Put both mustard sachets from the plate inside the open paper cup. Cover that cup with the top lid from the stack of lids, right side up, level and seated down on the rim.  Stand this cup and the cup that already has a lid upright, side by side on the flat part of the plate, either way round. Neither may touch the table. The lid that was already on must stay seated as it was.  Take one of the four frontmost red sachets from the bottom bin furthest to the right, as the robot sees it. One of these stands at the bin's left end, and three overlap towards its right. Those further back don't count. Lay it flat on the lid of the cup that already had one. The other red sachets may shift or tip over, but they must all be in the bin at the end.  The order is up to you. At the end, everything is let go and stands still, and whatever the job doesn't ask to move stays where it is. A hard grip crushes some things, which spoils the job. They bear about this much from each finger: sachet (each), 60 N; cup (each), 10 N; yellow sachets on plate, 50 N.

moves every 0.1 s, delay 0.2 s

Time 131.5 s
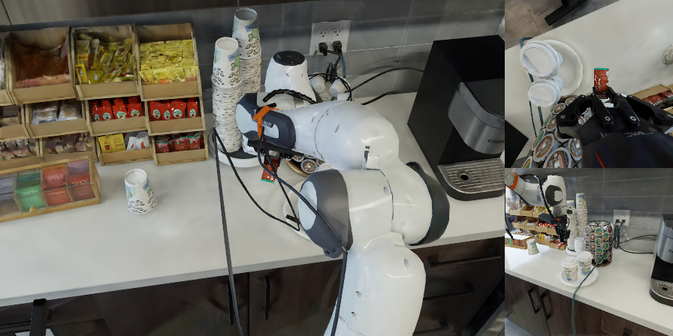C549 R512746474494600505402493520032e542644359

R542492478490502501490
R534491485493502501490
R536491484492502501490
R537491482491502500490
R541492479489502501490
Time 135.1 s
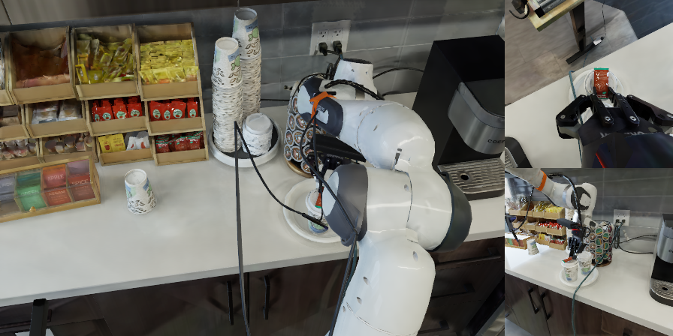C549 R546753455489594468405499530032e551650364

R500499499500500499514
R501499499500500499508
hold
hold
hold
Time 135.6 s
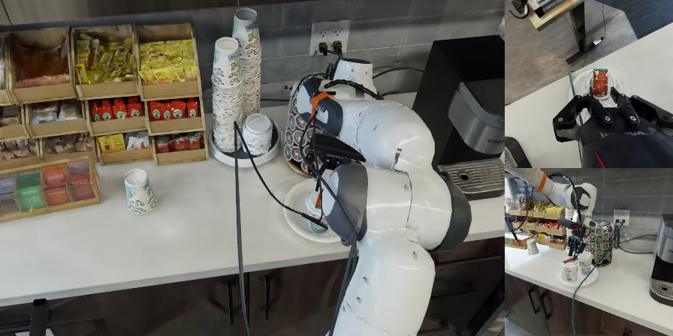C549 R546753455489594468405499530046e551650364

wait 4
R500481497500500499540
R499463494501500499540
R495450486506500497540
R489444477512500496529
R483445466516500496520
R480450457519500495511
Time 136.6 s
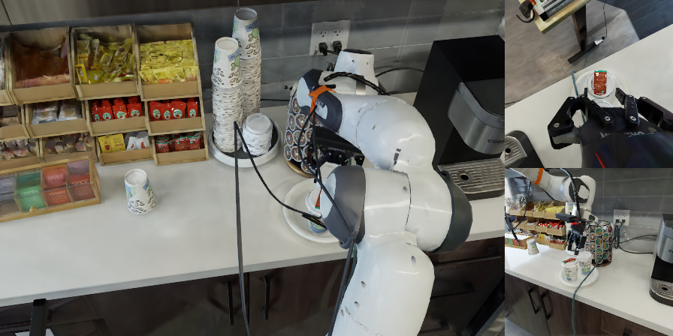C549 R546744455491595470405501530073e549646359

R487470463515500496500
R493488471510500497500
R498504483506500499500
R500512493504500501500
R500514499503499503500
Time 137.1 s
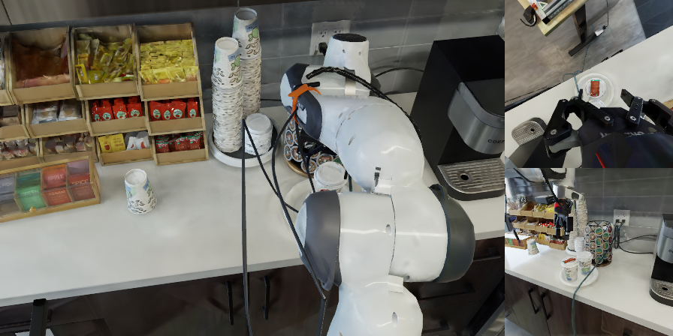C549 R542726445497599484405502531088e539633339

R499511502503499503500
R498507503503499502500
R497502503
R497499502
R498497501
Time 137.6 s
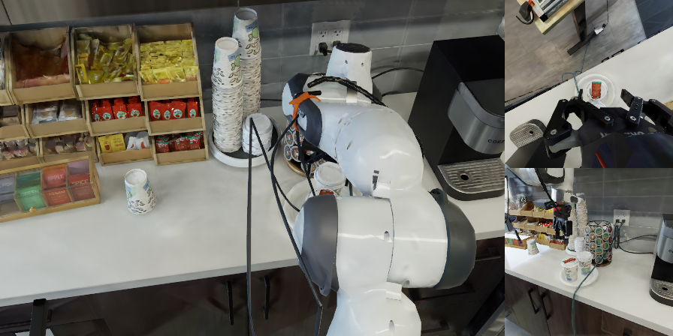C549 R542730443496599486405500530088e538632337

R499497500
R500498499
hold
hold
hold
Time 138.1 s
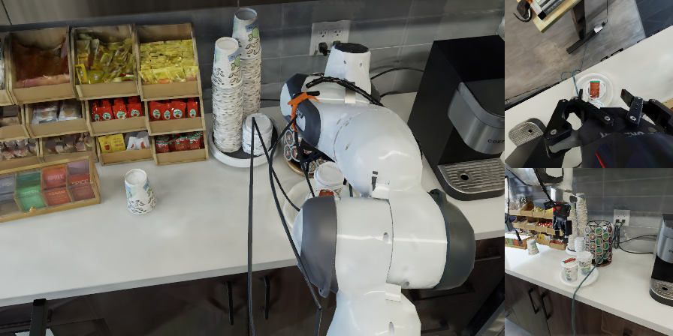C549 R541729444496599488405500530088e538632336

hold
hold
hold
hold
hold
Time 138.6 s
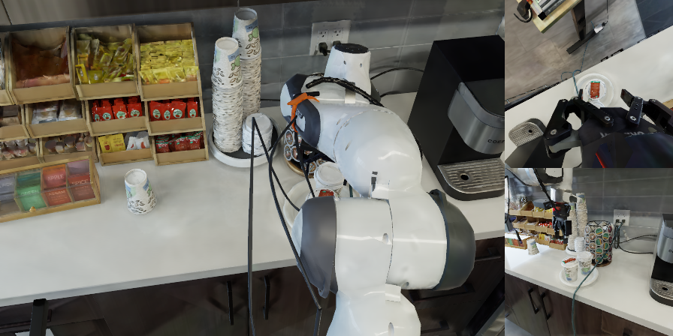C549 R541729444496599487405500530088e538632336

hold
hold
hold
hold
hold
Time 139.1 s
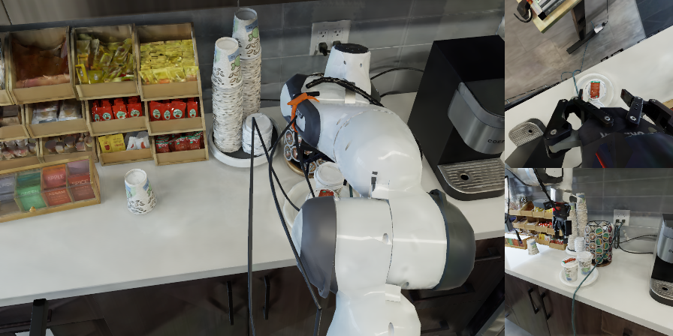C549 R541729444496599487405500530088e538632336

hold
hold
hold
hold
hold
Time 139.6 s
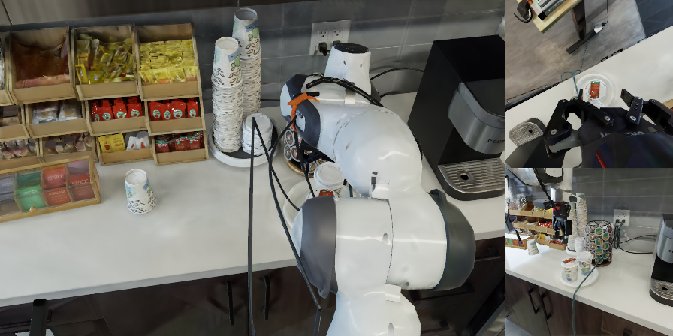C549 R541729444496599487405500530088e538632336

done
